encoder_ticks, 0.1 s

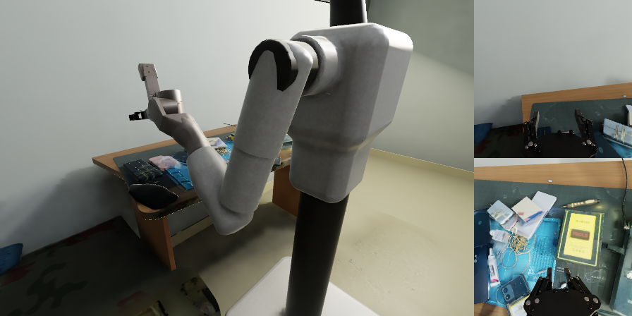R joints 35 60 -44 -128 121 36 -69, 419 -183 95, 55 17 -82, 8 -99 -15, 23. L joints -11 11 0 -116 -9 52 -4, 576 246 199, 96 -11 -26, -12 -99 -2, 70. Camera -229 549 381, 66 -63 -40, -69 -72 0
2444,2735,1549,594,3426,2462,1262,23,1925,2177,2047,723,1941,2642,2003,70

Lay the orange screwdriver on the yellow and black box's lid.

2864,2790,1075,547,3642,2162,1142,23,1925,2177,2047,723,1941,2642,2003,70
